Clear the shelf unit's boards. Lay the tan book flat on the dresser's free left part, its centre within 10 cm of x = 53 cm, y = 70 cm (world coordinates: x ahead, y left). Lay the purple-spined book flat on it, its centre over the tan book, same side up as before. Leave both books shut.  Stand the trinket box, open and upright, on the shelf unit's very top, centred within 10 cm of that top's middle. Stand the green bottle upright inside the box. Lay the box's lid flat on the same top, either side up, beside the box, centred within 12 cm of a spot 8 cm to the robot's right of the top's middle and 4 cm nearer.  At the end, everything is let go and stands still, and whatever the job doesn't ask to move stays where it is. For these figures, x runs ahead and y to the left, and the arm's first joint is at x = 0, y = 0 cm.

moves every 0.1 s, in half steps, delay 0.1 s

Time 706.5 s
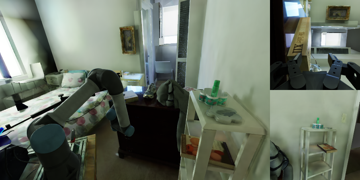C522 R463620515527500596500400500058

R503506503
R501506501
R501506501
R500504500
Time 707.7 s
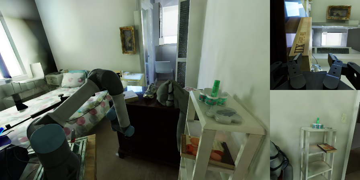C522 R463621515527501596501400501058

R515478386501522499514
R551480354501540499514
R581484331501554499514
R604488317501566499500
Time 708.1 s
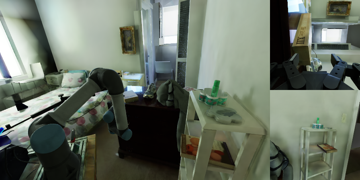C522 R465620503535501594501400501071

R619490309501572499500
R624492303501574499500
R627496300500576500500
R626498299500576500500
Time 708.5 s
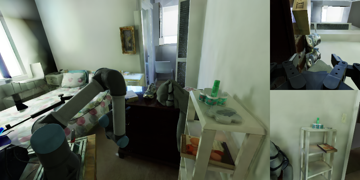C522 R478619481560500580500400500072

R626498299500576500500
R622500297500574500500
R619500295500572500500
R611502292500566500500
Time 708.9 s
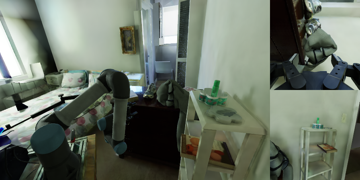C522 R495618455584500555500400500072

R605504289500562500500
R597506286500556500500
R591506283500552500500
R585508283500548500500
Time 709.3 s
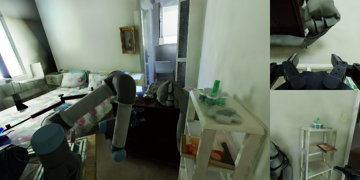C522 R507619433594500535500400500072

R581508281500546500500
R577508280500544500500
R574508279500542500500
R574508279500542500500
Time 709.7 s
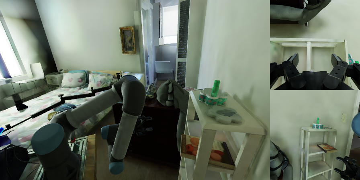C522 R518620404599500513500400500072

R574508279500542500500
R568510282500544500500
R565512285500546500500
R549512314500546500500
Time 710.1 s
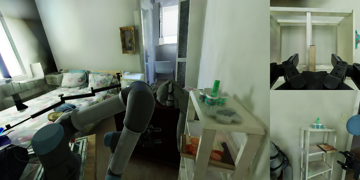C522 R526621381600500498500400500072

R536514341500548500500
R521510389500536500500
R510506429500526500500
R505504462500514500500
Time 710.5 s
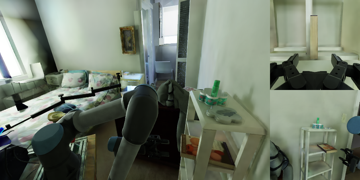C522 R531623361598500480500400500072

R503502480500508500500
R502500490
R502500493
hold
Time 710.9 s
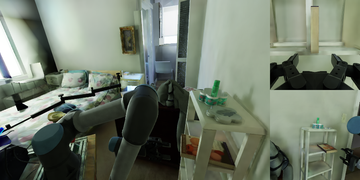C522 R531623358597501475501400500072

hold
hold
hold
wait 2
R518498505500498500477
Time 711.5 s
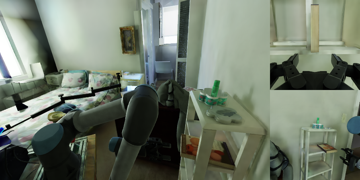C522 R531623357597501475501400500072

R538496505500498500477
R562496501500498500477
R581496497
R591496491500500500492
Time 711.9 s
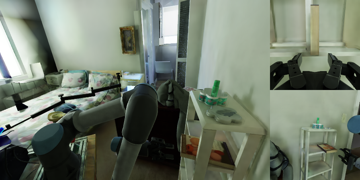C522 R536623357597501475501400500049

R597498485
R588498485
R577498485
R554498490
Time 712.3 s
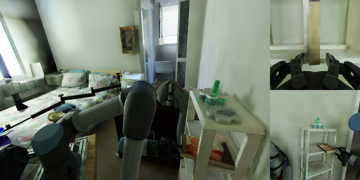C522 R546623356597501475501400500049

R534498492
R518498496500500497460
R510498499500500497460
R504498499501500499460
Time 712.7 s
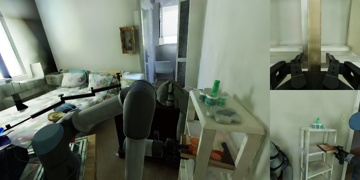C522 R551623355597500475500400500049

hold
R500500500500500500466
R500500500500500500478
R500500500500500500478
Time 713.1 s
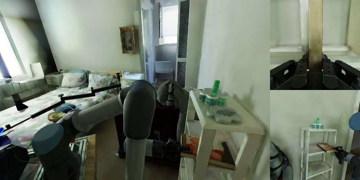C522 R552623355597500475500400500023

R500500500500500500478
R501488513
R502478526
R486468555
R471460580500498500490
R435464615500494500490
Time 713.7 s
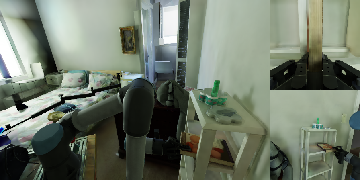C522 R552621358597500475500400500023

R404470639500492500490
R379476660500488500490
R363480670500488500490
R355482675500486500490
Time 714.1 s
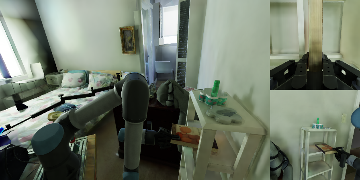C522 R542618373598501478500400500023

R351484676499486499490
R358486675499476499490
R366486673499468499490
R380488667500452500490
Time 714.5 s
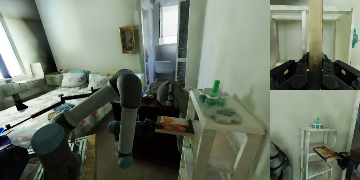C522 R523616397599500486500400500023

R395490662500438500490
R403492659500426500490
R409492659500420500490
R409494659500418500490
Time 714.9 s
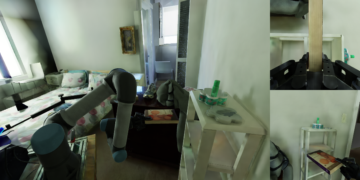C522 R511615417599500512500400500023

R409496659500420500490
R405498661500424500490
R402500661500428500490
R398502662500432500490
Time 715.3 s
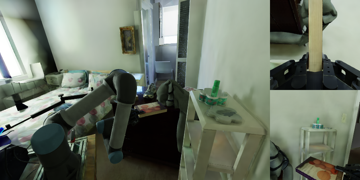C522 R501614436590500544500400500023

R396504663500436500490
R393506666500442500490
R392508667500448500490
R389508670500452500490
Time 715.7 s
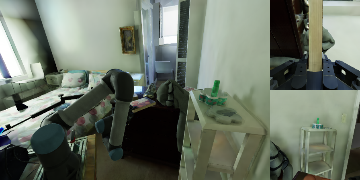C522 R491615453578500563500400500023

R386508670500454500490
R385508672500456500490
R385506672501458499490
R390506663501460499490
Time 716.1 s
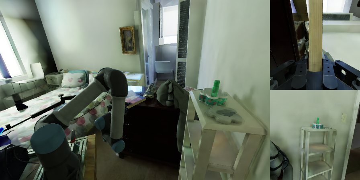C522 R477617473564501577501400501023

R396506655501462499490
R417504624500470500490
R433502598500476500490
R455498563500484500490
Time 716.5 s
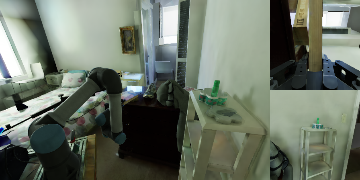C522 R466618491551501586500400500023

R472496538500490500490
R484496521
R491496511
R494496506
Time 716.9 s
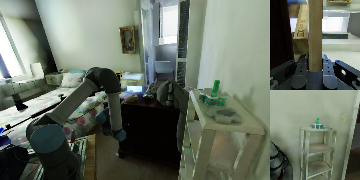C522 R461618497547501588501400501023

R497496503
R497496503
R499496501
hold
